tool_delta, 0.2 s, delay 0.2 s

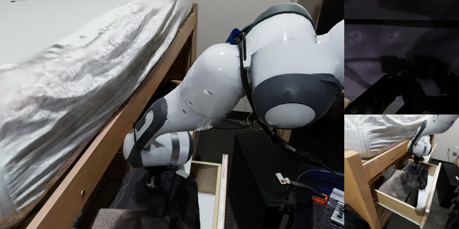R -67 731 738, -15 99 6, -18 3 -98, 31. Camera 1414, 0 51 86, 100 0 0

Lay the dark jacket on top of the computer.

R494506394497513503469
